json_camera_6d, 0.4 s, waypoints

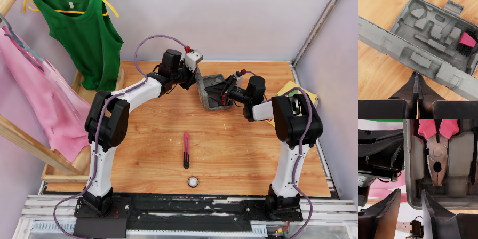R 121 -120 894, -86 -39 33, 9 53 85, 28. L 66 -171 932, 70 -25 67, 63 66 -41, 0. Camera 854, -2 -51 -86
{"right": {"position": [0.121, -0.120, 0.894], "rotation": [0.504, -0.756, 0.418, 0.088, 0.527, 0.846], "gripper": 0.028}, "left": {"position": [0.066, -0.171, 0.932], "rotation": [0.339, -0.713, -0.614, 0.633, 0.655, -0.411], "gripper": 0.000}}

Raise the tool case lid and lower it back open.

{"right": {"position": [0.145, -0.117, 0.892], "rotation": [0.486, -0.773, 0.408, 0.093, 0.510, 0.855], "gripper": 0.024}, "left": {"position": [0.067, -0.171, 0.930], "rotation": [0.333, -0.710, -0.620, 0.633, 0.656, -0.411], "gripper": 0.000}}
